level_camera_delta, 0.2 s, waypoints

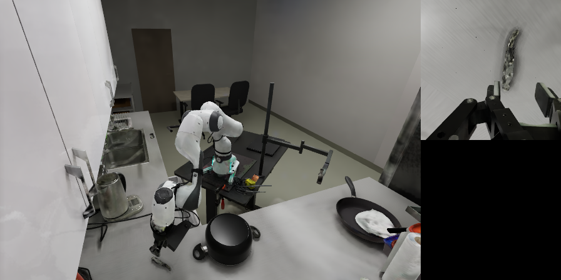R -221 857 611, -14 99 6, -43 -1 -90, 46. Camera 967, 0 45 89, 100 0 0

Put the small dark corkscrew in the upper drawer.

R503497499502501501500
